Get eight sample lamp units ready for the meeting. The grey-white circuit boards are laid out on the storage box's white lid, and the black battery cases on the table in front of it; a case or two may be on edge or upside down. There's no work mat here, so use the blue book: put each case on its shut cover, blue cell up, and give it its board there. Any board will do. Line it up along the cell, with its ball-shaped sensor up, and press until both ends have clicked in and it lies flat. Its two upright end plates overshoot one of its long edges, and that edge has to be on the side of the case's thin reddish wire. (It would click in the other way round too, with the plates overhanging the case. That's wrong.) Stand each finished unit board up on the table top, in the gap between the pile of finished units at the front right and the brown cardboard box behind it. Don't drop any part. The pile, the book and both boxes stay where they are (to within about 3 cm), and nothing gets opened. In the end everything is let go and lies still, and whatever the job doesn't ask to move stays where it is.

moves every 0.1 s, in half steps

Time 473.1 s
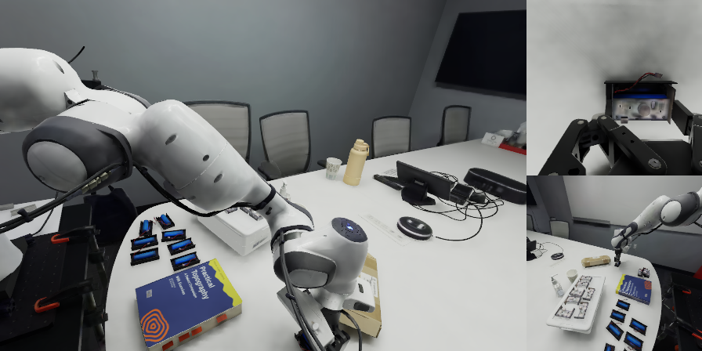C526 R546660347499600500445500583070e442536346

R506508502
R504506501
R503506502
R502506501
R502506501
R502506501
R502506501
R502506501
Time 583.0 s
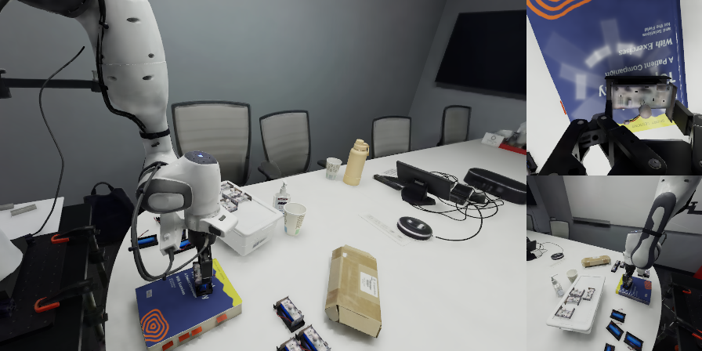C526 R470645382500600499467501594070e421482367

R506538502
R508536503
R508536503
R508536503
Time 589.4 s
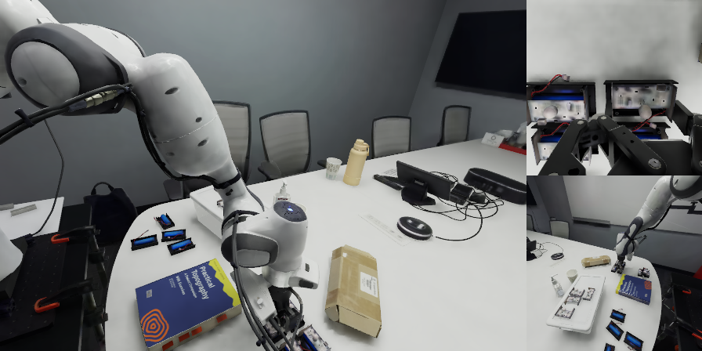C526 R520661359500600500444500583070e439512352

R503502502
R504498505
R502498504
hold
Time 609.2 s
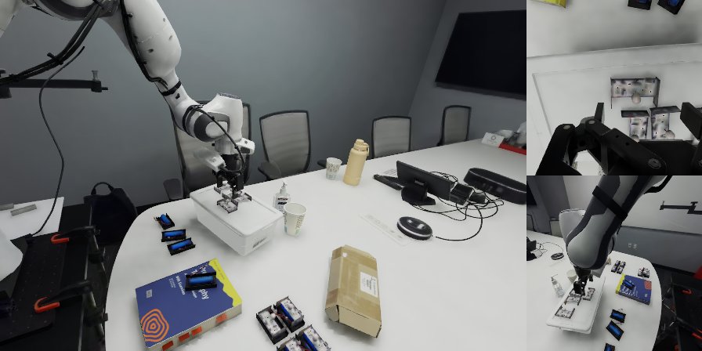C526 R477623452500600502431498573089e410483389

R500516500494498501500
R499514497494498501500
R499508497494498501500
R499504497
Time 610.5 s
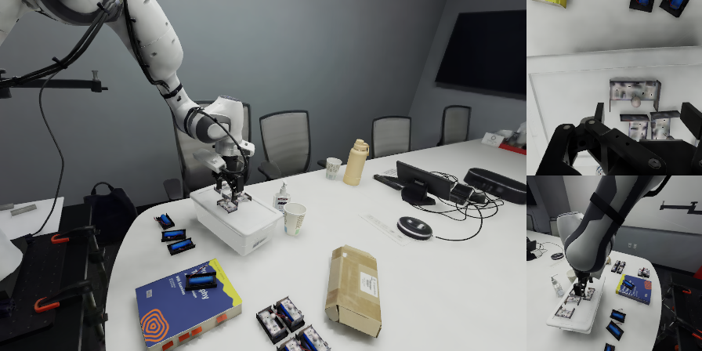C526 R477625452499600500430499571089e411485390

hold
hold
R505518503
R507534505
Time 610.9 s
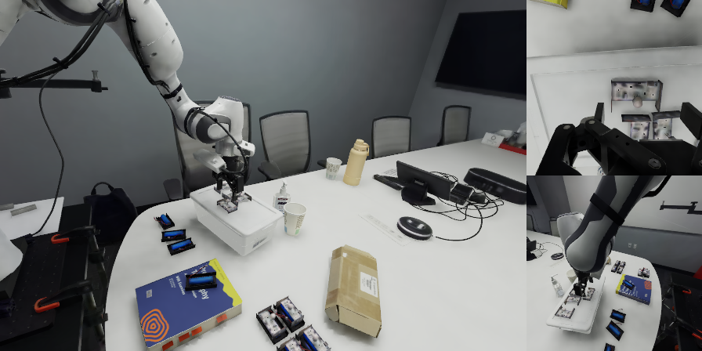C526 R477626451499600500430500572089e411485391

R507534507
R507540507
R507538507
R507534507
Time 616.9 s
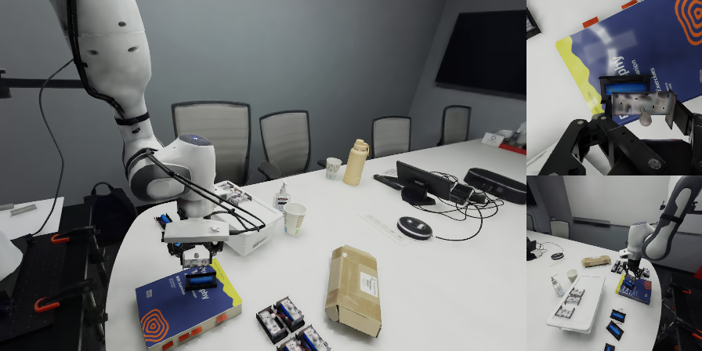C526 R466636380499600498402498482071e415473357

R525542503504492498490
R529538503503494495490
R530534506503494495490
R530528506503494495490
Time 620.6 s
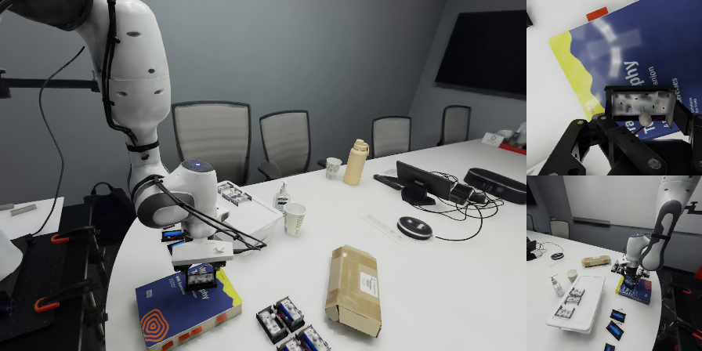C526 R469650381501600500402501478071e425485361

R505542503
R504546501
R504550501
R506550502
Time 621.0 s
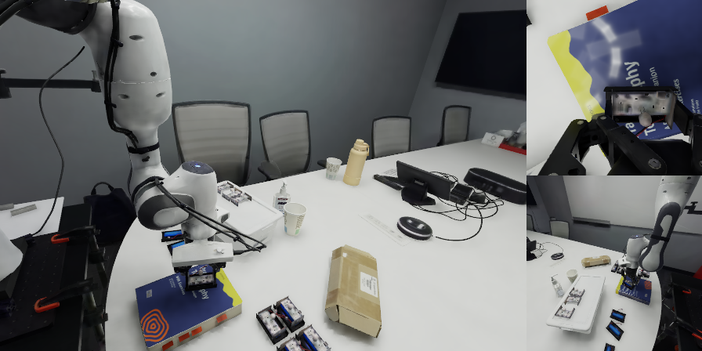C526 R469651381501600500402501478071e426486361

R506550502
R503524502
R502500501
R499478502
R497458501
R497458501
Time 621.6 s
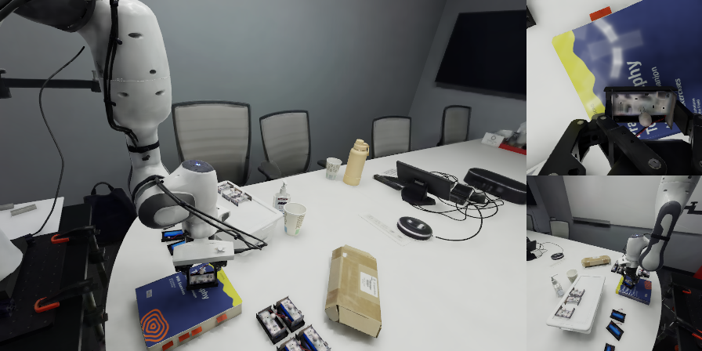C526 R470649381502600500402502478071e425485361

R491464499
R487476498
R484486499
R483490500
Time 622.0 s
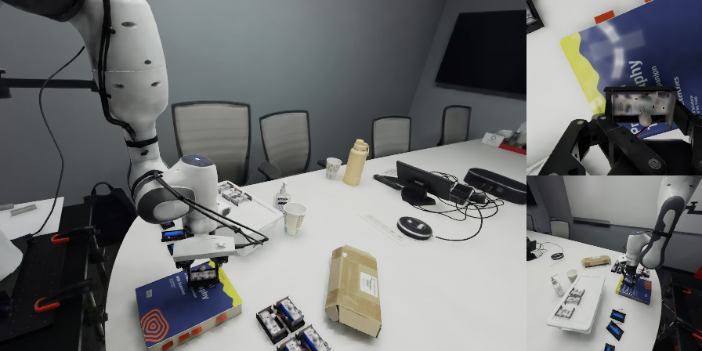C526 R470646381502600500402502478071e423482361

R484492499
R488492499
R494492498
R498494499
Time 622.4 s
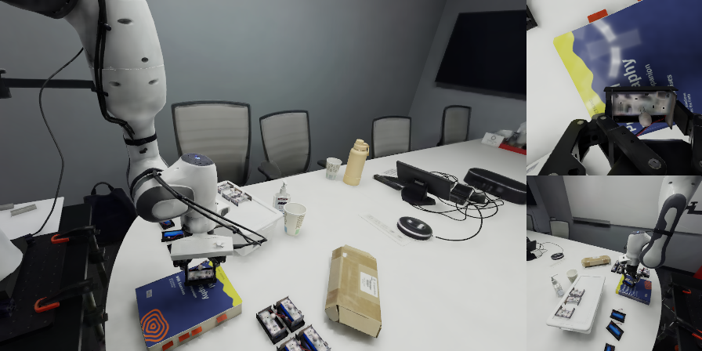C526 R469646381500600500402500479071e423482359

hold
hold
hold
hold
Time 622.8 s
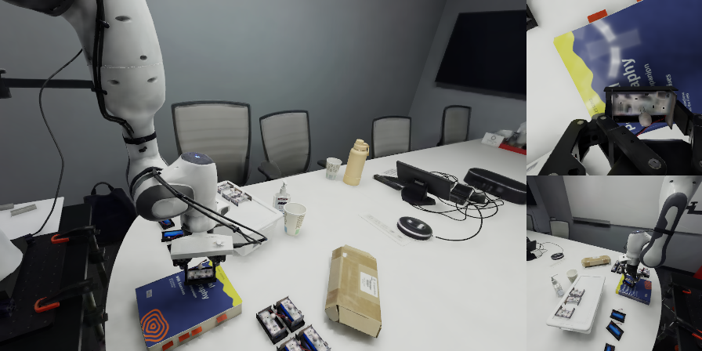C526 R468645381500600500402500478071e422481359

hold
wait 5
R511484491500508500490
R521466480500514500490
R542462461500528500490
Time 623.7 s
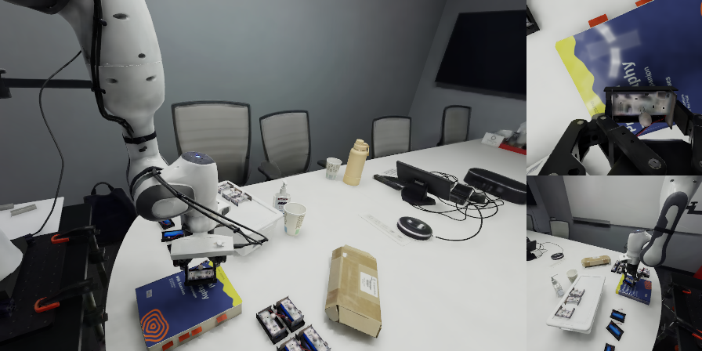C526 R470644379500600500402500480071e422480358

R558462447500540500490
R568474440500548500490
R570486441502552501490
R570498444502552501490
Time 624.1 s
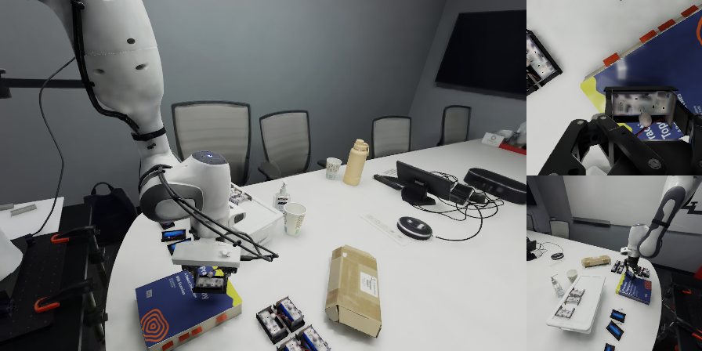C526 R479639368501600499400501501071e421479352

R571506447503552502490
R574512449504552501490
R575520447504554501490
R578524447503554499490
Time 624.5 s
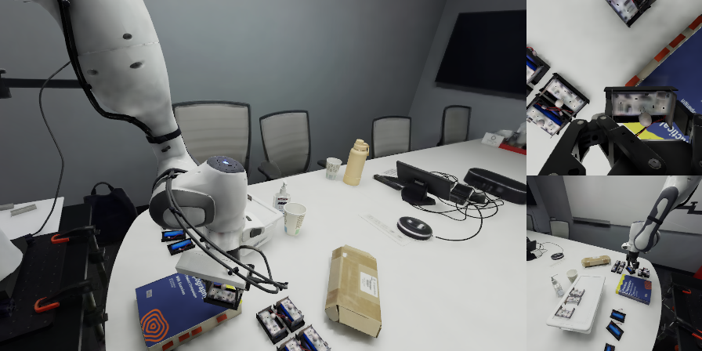C526 R488638358501600499403501525071e423480348

R579526445502554501490
R580528443502554501490
R581528442502554501490
R581528442502554501490
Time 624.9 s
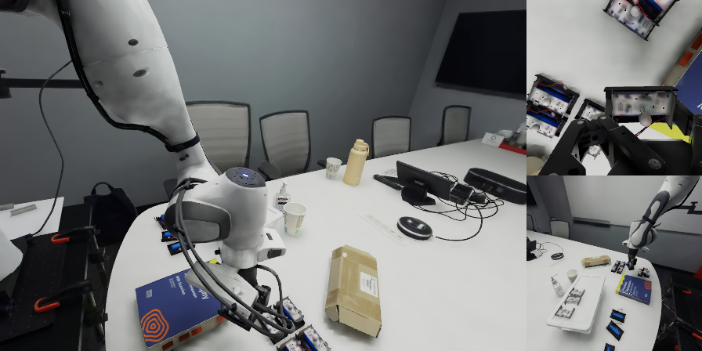C526 R498639348501600499412501548071e426484345

R582528440502554501490
R581532442502552501490
R581536442502552501490
R579550445503550499490
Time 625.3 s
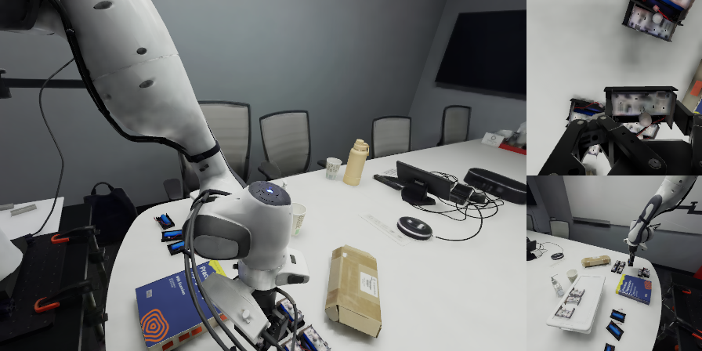C526 R508640337500600499426501567071e429490343

R577562448503548499490
R569578460503540499490
R559586470502532501490
R550584483502526501490
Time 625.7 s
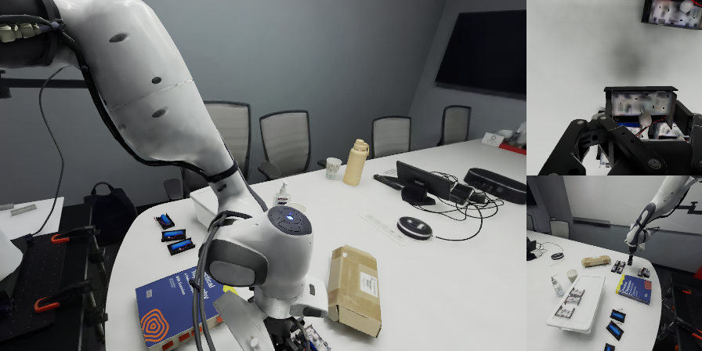C526 R516647330500600499439501579071e434499341

R538566494502518501490
R529558500502512501490
R522550503503510499490
R518548502501508498490
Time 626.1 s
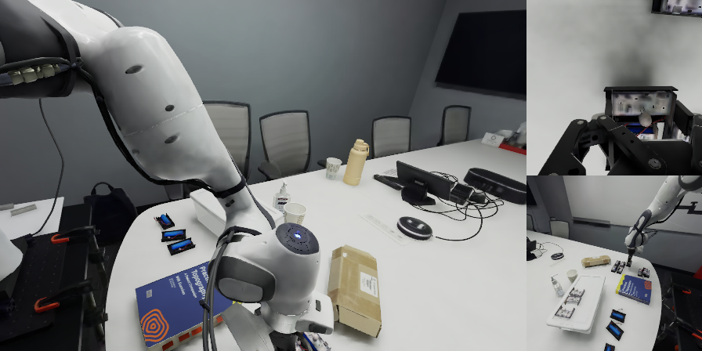C526 R519653329500600499442501582071e437506340

R515546503501508498490
R514544505501506498490
R514538505501506498490
R509534504501506498490
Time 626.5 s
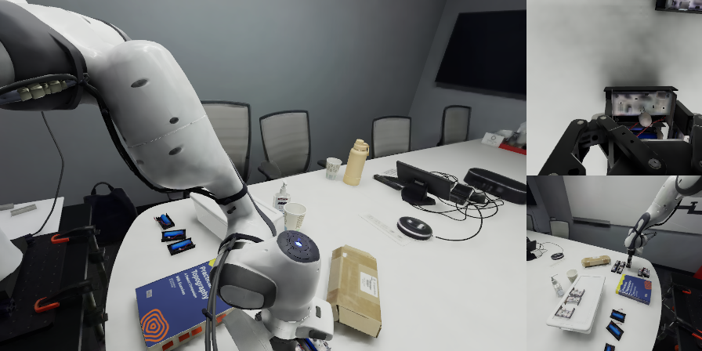C526 R519656329499600499443500582071e438508340

R505534506501506498490
R501534506501506498490
R503530507501506498490
R505526506501506498490
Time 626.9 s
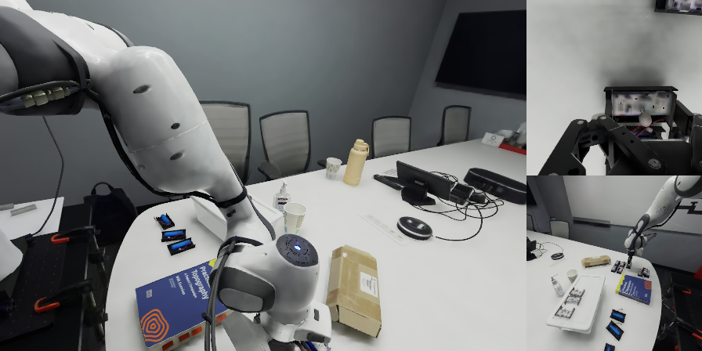C526 R518658329499600499443500582071e438510340

R508522506501506496490
R509520504501506496490
R509520504501506496490
R508520506502506497490
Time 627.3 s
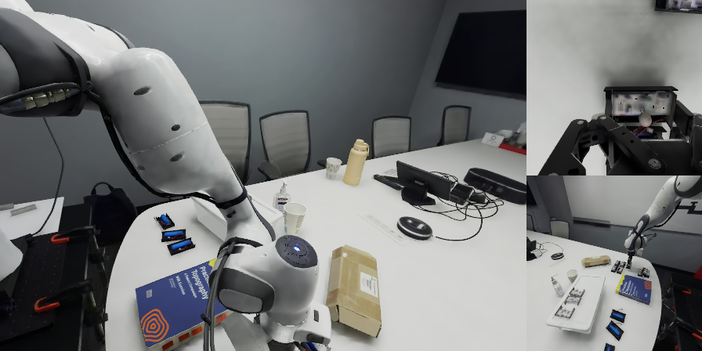C526 R518659329499600500444500583071e439510340

R507520505
R507514505
R505508503
R505502503
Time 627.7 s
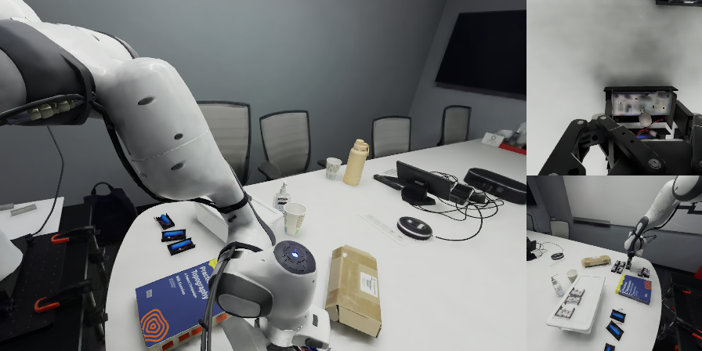C526 R519662329500600500445500584071e439512340

R502496501
R502496501
R500498500
hold
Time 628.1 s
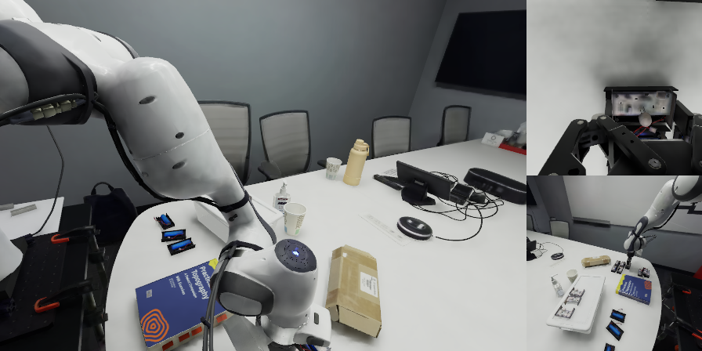C526 R520661330501600500445500584071e439513341

R497500498
R497500498
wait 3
R497498501499500502514
R497498501499500502511
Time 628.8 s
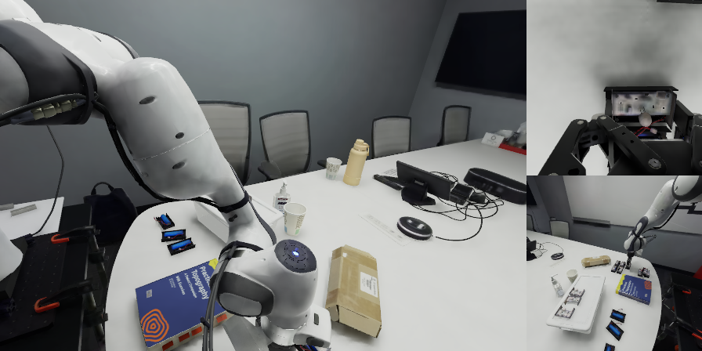C526 R520661329500600500445500584074e439513341

R497498501499500502511
R497498501500500500505
R491462506500498500500
R487426513500496500500
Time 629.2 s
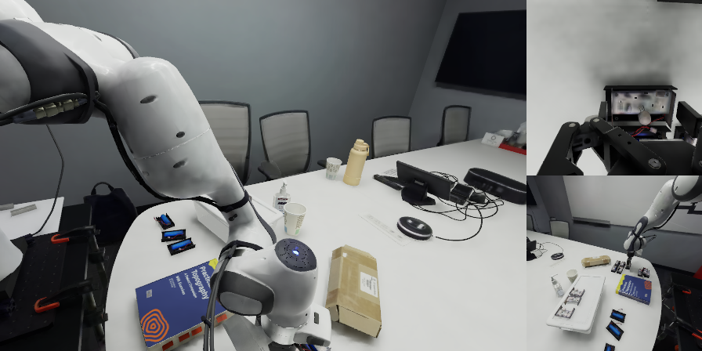C526 R520660330501600500445501583082e439511341

R470412533500488500500
R449408550501480503500
R432418560499476504500
R419438568499472504500
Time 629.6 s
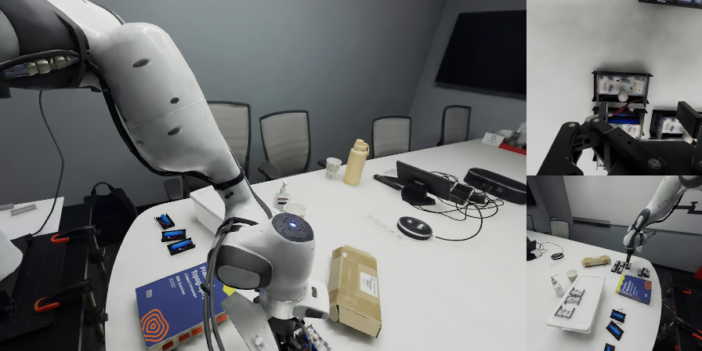C526 R517651336501600500439500579082e436502344

R413456574499468502500
R416466573499468502500
R417472574500466500485
R420474574499466497485
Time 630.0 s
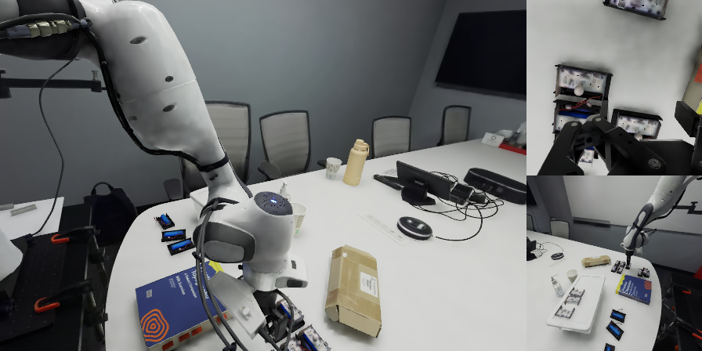C526 R507648347499600500429499571074e433495349

R426474573499466497488
R425472574499466497500
R425472577499464497500
R429472575502466497500
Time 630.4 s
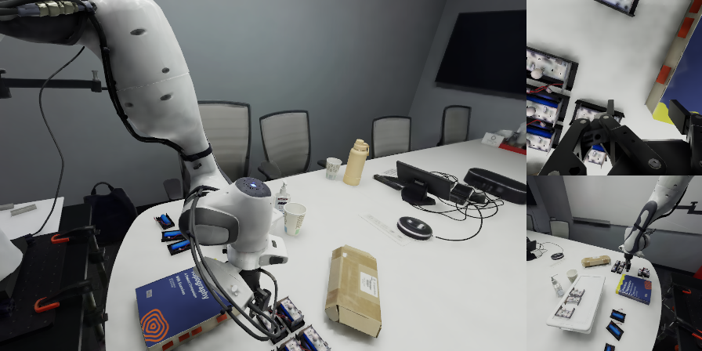C526 R498647358499600499420499559067e430491353

R429472575502466497500
R429472575502464497500
R430472573501464496500
R429472575501464496500
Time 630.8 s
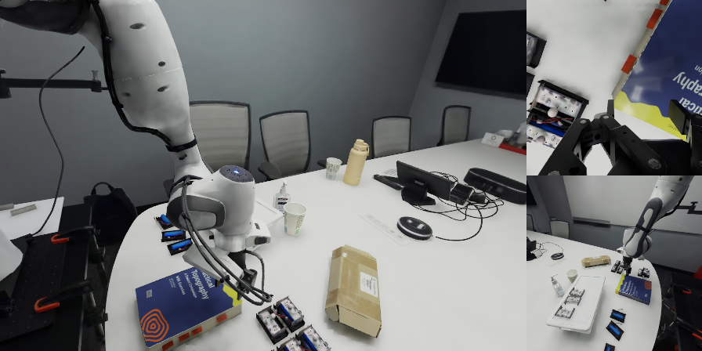C526 R489646370499600500412499547067e427487357

R430470578501464496500
R431470576502466497500
R432470577502466497500
R434472576502466497500
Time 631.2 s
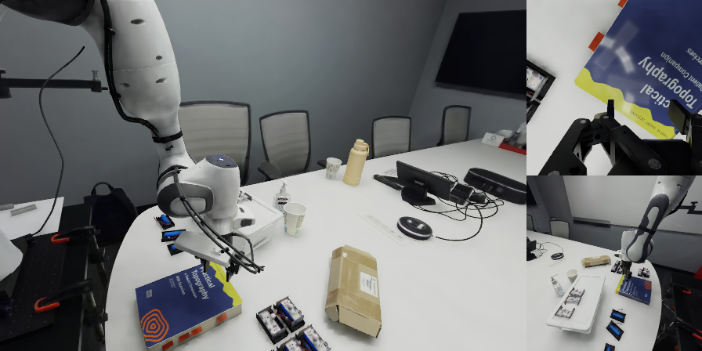C526 R479645381499600499406499534067e424484363

R435472574501466496500
R434474576502464497500
R434474576502464497500
R435474574502466497500
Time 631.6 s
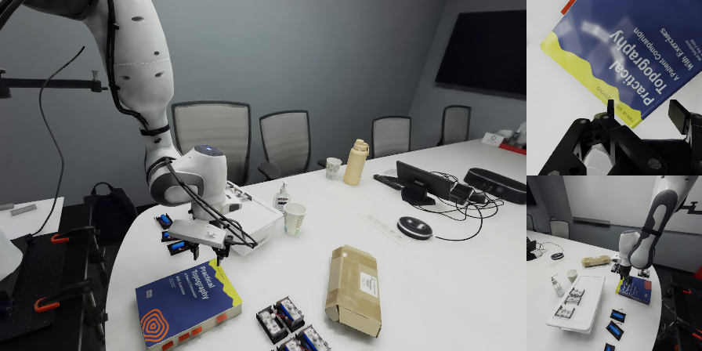C526 R470644392499600499402499519067e421482368

R435472574502466497500
R435472577502466497500
R435472577502466497500
R435474577502466497500
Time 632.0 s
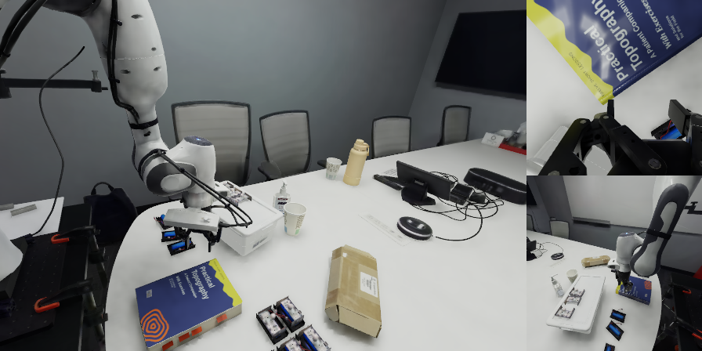C526 R462643402498600499400498506067e417480373

R434474578502466497500
R436474575503468495500
R435474577505468496500
R434474578504468498500
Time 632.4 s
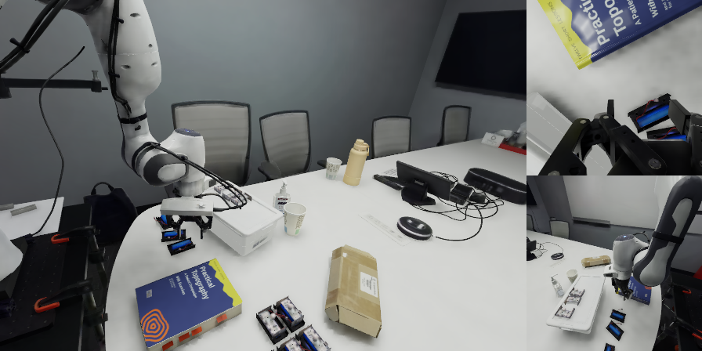C526 R452642415499600499401499488067e413479380

R435474577504468498500
R435474577502468497500
R434476576502468497500
R435476574502470497500
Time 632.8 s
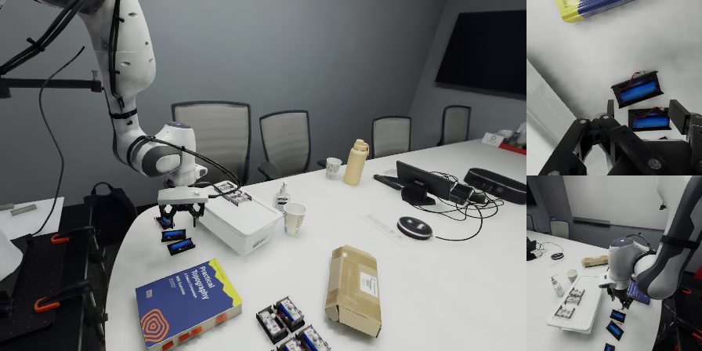C526 R444641426499600499404499473067e409478384

R434476576501470498500
R435474577501470498500
R439474575501472498500
R441476576501470498500
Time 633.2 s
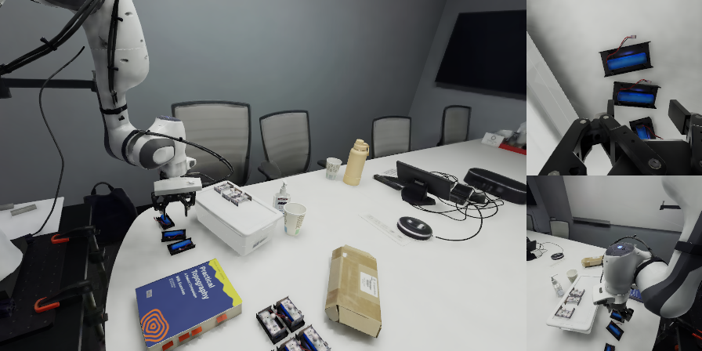C526 R434640437499600500409500459067e404478389

R441480579501470498500
R442482577499470497500
R444498575498470499500
R445516576498472499500
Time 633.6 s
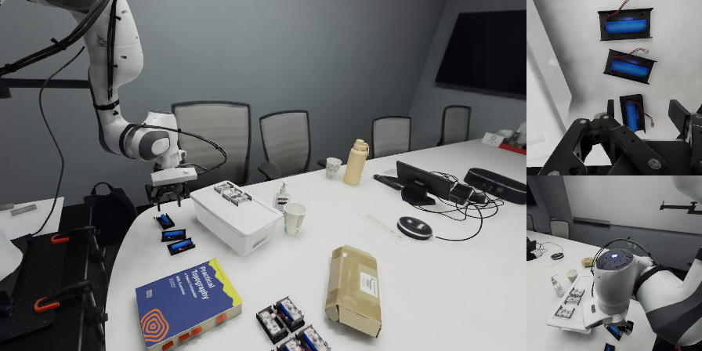C526 R425638448500600500415500447067e401478393

R450530573500474500500
R463548557500480500500
R477558540500486500500
R488558528501490498500
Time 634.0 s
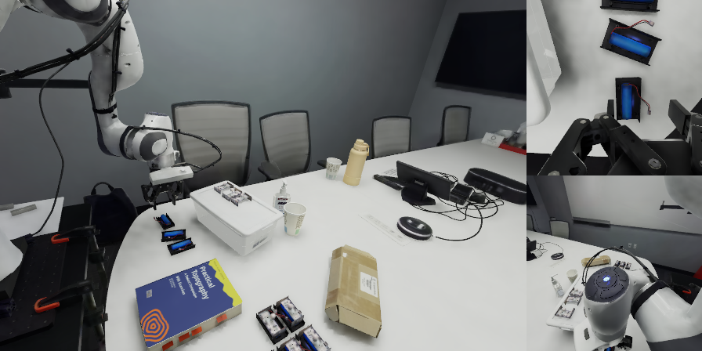C526 R418644454499600499421499439067e400483399

R497552522501494498500
R500542522504496498500
R500534522
R500528522504496498500
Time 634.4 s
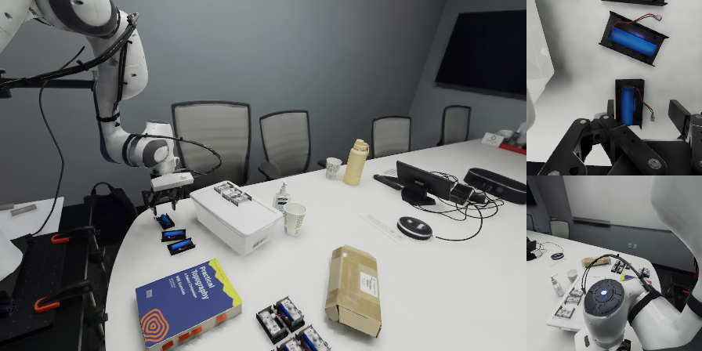C526 R418650455499600498422498438067e401488402

R501522520
R501520520
R500520517
R501520516505498496500
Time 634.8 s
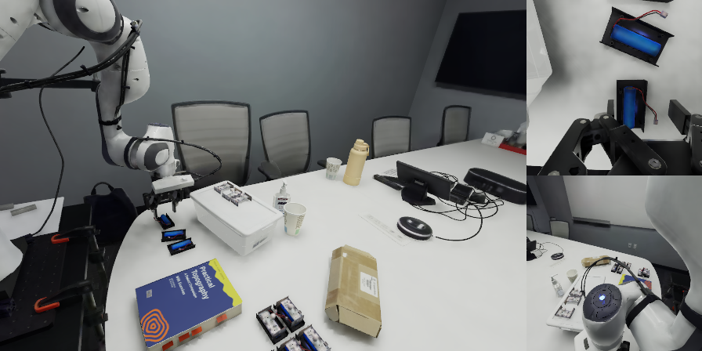C526 R418653456499600498422498437067e401490404

R500514514505498496500
R500510514
R500504514
R500502514
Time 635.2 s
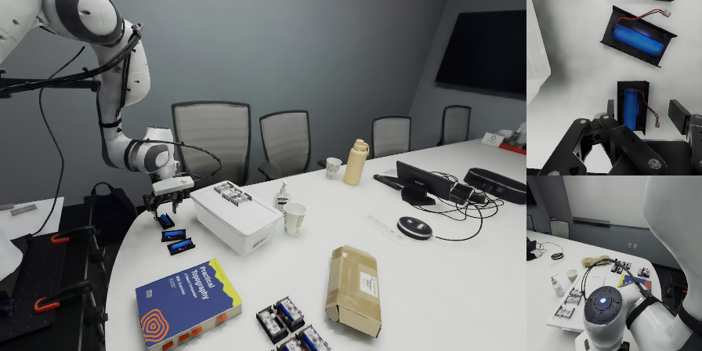C526 R418654456499600498423498437067e401491405

R500502514
R498502513
R498502511
R498502506
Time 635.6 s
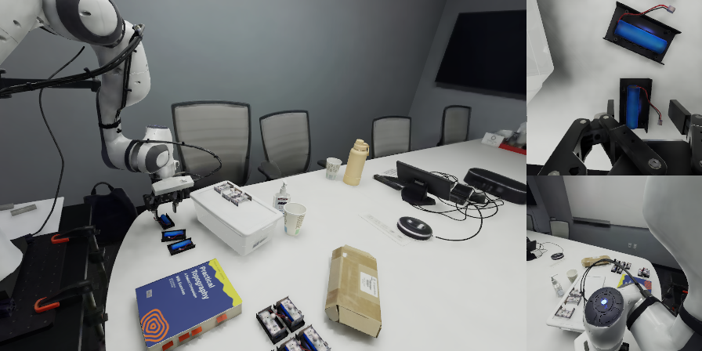C526 R418654457500600499423500436067e401492405

hold
hold
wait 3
R499518504
R500534507
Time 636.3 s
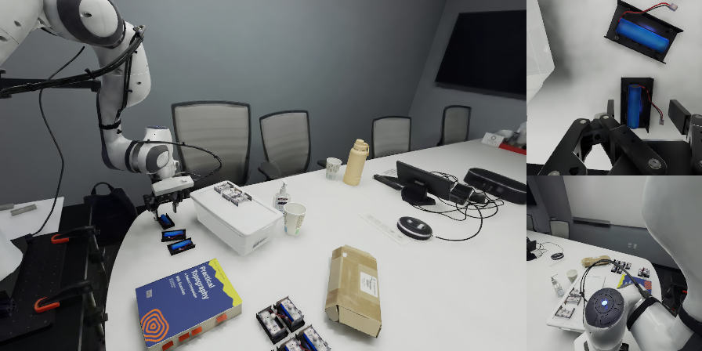C526 R418655458501600500423500436067e402492406

R500536507
R498540506
R499538504
R501534503
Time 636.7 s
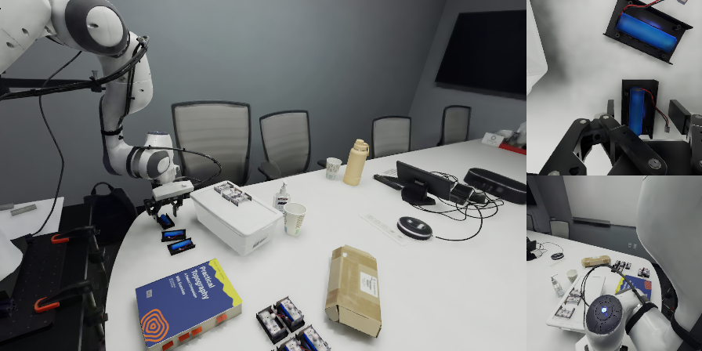C526 R418660458500600500423500436067e402497408

R501530503
R501522503
R502518504
R502518504
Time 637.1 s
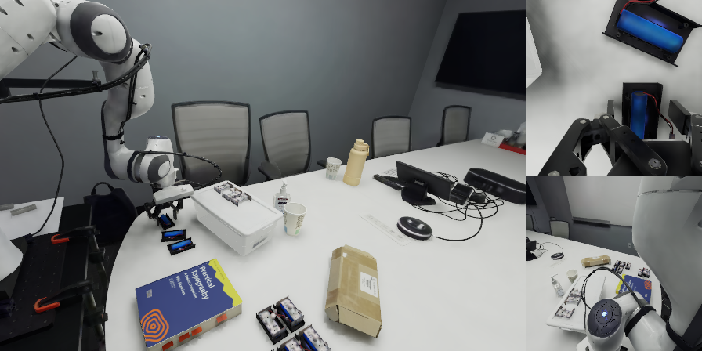C526 R418664458500600500423500436067e402500410

R502516501
R500510500
R500504500
R499500497
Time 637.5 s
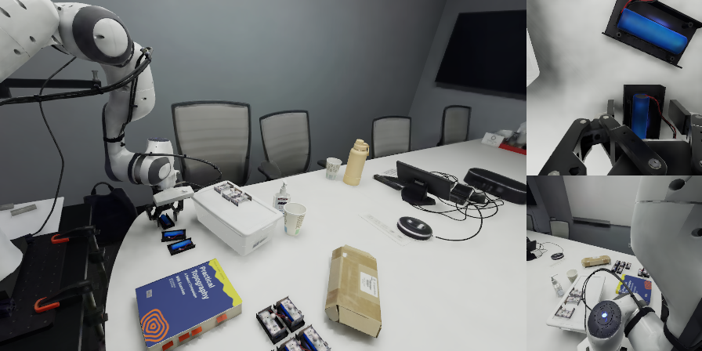C526 R418665458501600500423500436067e403501410

R499498494
R499498494
R496498495
R496498495
R496498495
R496498495
R496498495
R496498495
R496498495
R498496496
R499496497
R498496499
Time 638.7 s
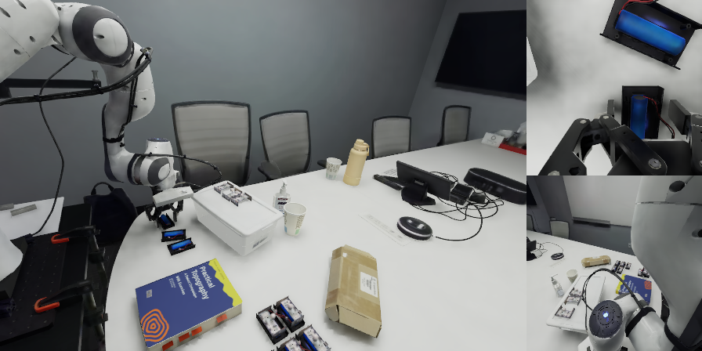C526 R418665458500600500423500436067e403501410

R500496500
R500496500
R500496500
R500496500
R500496500
R500496500
R500496500
R500496500500502500460
R500496500500502500460
R499496497500500500460
